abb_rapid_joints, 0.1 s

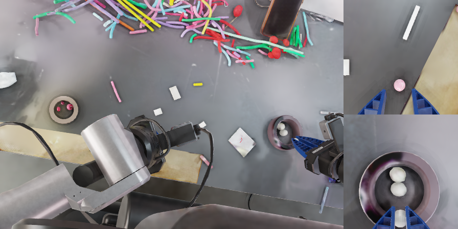R joints 8 -68 29 -111 129 -32 85, 272 -307 51, 39 27 -88, 58 -82 0, 10. L joints 4 35 -44 -120 -161 -59 -78, 203 58 32, 24 -41 -88, -86 -51 0, 26. Camera 100 233 855, 20 -23 -95, 16 -95 27
T_ROB_R: MoveAbsJ [7.8,-68.3,29.1,-110.7,129.2,-32.2,84.6], vmax, fine, tool0;
T_ROB_R: g_MoveTo 10.2;
T_ROB_L: MoveAbsJ [4.3,35.3,-43.9,-120.3,-161.3,-59.2,-78.0], vmax, fine, tool0;
T_ROB_L: g_MoveTo 26.1;

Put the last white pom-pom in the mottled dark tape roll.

T_ROB_R: MoveAbsJ [5.1,-65.1,31.0,-107.3,129.8,-32.5,83.3], vmax, fine, tool0;
T_ROB_R: g_MoveTo 10.1;
T_ROB_L: MoveAbsJ [3.2,33.1,-44.8,-116.3,-162.2,-57.5,-77.5], vmax, fine, tool0;
T_ROB_L: g_MoveTo 27.4;
